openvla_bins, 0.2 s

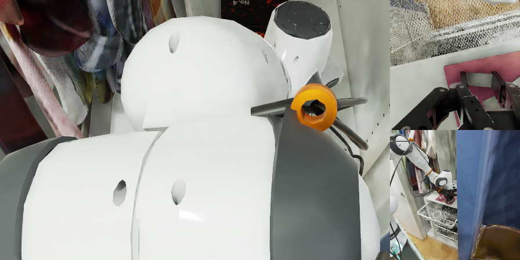R 139 17 938, 2 44 90, -97 -20 12, 36. Camera 869, -2 -44 -90

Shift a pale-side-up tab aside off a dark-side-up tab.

128 128 128 128 128 128 1
